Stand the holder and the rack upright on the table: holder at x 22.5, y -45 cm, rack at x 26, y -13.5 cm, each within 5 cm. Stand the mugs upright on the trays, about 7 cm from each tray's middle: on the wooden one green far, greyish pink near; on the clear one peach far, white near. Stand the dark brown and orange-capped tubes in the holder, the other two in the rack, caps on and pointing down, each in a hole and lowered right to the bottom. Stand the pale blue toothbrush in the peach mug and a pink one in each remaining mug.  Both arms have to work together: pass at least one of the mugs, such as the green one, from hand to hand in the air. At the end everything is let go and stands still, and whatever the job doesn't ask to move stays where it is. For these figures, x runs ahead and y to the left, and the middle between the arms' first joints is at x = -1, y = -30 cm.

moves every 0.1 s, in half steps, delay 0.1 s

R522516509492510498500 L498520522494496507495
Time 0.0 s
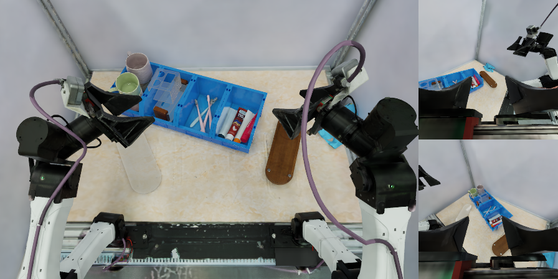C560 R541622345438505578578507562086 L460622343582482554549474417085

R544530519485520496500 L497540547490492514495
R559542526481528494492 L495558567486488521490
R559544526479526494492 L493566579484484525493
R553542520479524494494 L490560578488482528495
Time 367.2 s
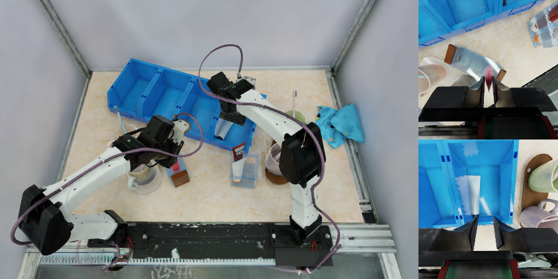C560 R519709389522586547591499459040 L465710352533583544579500439017

hold
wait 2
R493516504498496514500 L498500499498500499514
R483530508496490528500 L498500499498500499514
R471544512493486544500 L498500499498500499513
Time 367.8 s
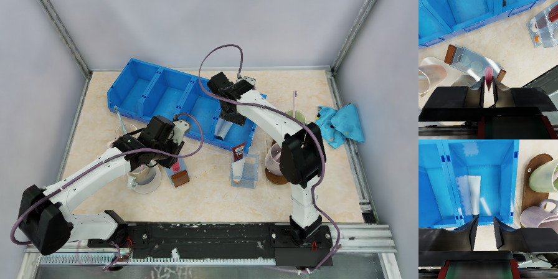C560 R519710389521586547591501459040 L465710352533583544579501439023

R461546520494482555500
R451546525495480559500 L495474494
R441544522497478562500 L491450489
R439542522502480557500 L488420484
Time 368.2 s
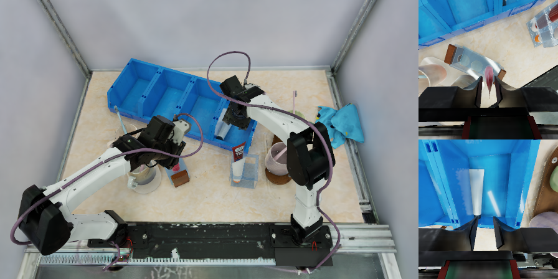C560 R518718389502590543591517462040 L465709352533584544579501439030

R440540520505482554500 L487400482
R449522516507484542500 L485420479
R455510518509488534500 L483420478
R461504520511490528500 L483422478
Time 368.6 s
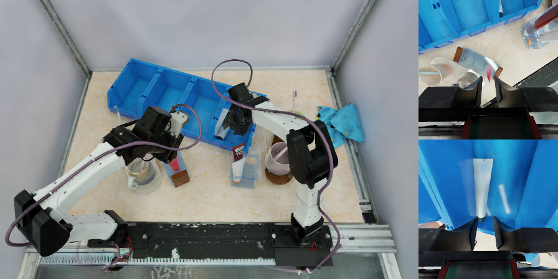C560 R514726390483589542588533465040 L464697352534583545579501439030

R468512516510492524500 L486414483
R476510512507494519500 L489432486
R478510512507494519500 L488470484494500505500
R478510512507496519500 L488498484492500506500
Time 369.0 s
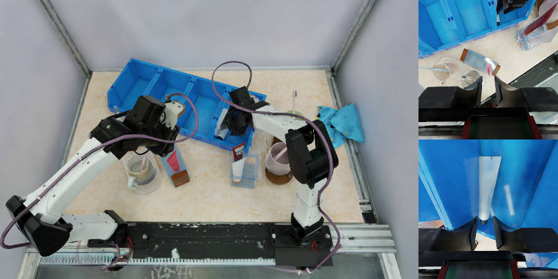C560 R512729391476586544586540468040 L464685352535581547579501439030

R483508510504496516500 L489504486493500504500
R485502510502496513500 L494498492
R485496510503496511500 L495496494
R485496508501496511500 L497494495
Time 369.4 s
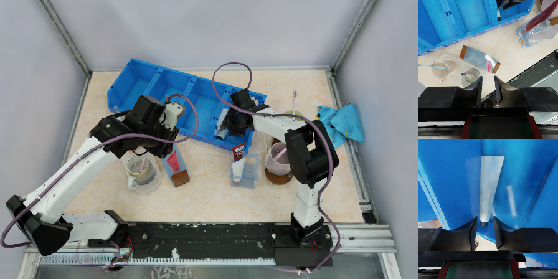C560 R511730391473585546585544470040 L463685350533583545579501439030

R488506507499498510500 L499494496
R488514505500498508500 L501494498
R491524504498498508500 L502496499
R492532500496498505500
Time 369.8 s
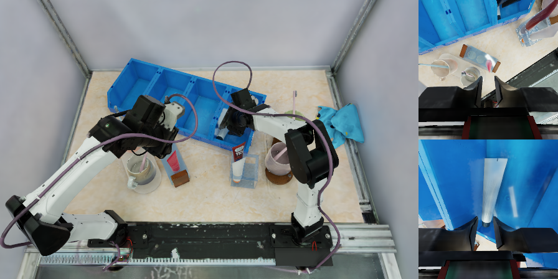C560 R510730392471583547584546471040 L462685350533584544579501439030

R494538500496498505500
R494542500
R494540498
R494542498493498502500
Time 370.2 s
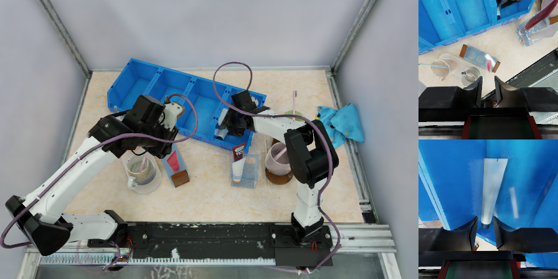C560 R510731392470582548583547471040 L462685350533584544579501439030

R494542500493498502500
R494538498493498502500
R496536499493498502500
R494532498493498502500
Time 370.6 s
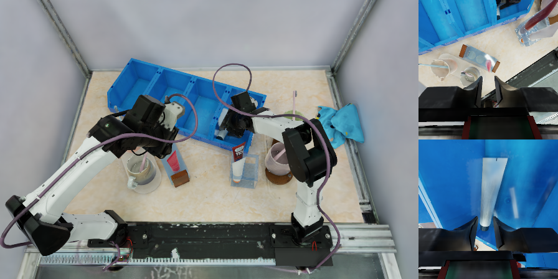C560 R510733393470582548583547472040 L463685350533584544579500439030

R492532498493498502500
R492534498493498502492
R490534499493498502492
R490532499493498502490
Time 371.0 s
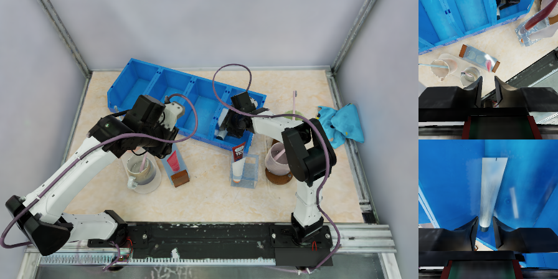C560 R510734393470582548583548472035 L463685350533584544579500439030

R490530497493498502495
R490526497495498503492
R490526497495498503495
R488526497493498502489
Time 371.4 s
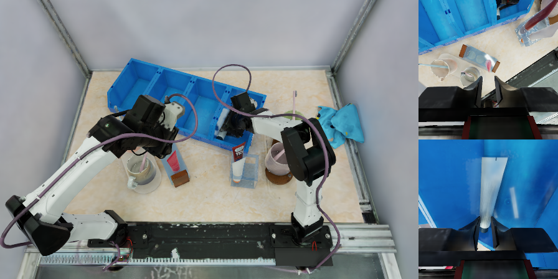C560 R509735393469582548583548472027 L463685350533584544579500439030

R488526497493498502491
R490524497493498502493
R492524498496500501495
R494522498496500501495
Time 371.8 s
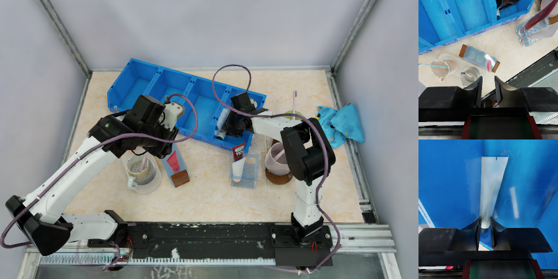C560 R509735393469582548583548472022 L463685350533584544579500439030

R494522498496500501495
R496522499496500501505
R496522499
R494524498
R494524498
R494524498
R496524499
R498522499
R501520498
R504520495492500491500
R506520493489500482500
R509520490485500473500
R515518490483502466500
R522518488484502462500
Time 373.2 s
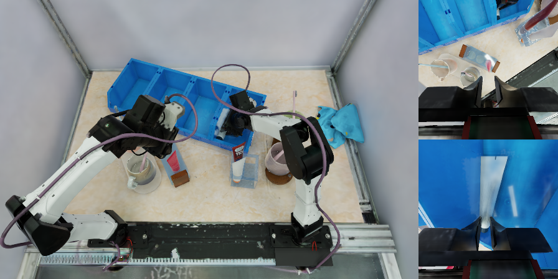C560 R509735393472585545585544470022 L463685350533584544579500439030

R527518487485502460500
R525520486487502467500
R525520485489500472500
R525522485492500479514
